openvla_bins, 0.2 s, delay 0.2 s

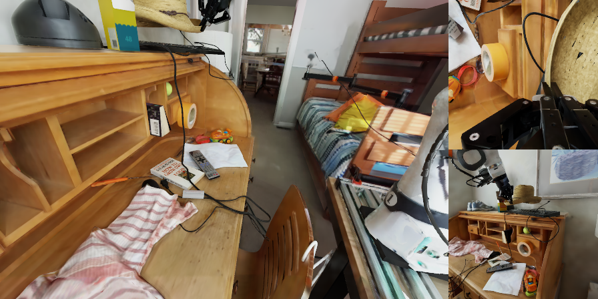R -75 -418 614, -60 63 49, -76 -63 -12, 5. Camera 443, 7 -87 -48

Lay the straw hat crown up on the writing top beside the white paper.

151 130 124 128 121 126 1
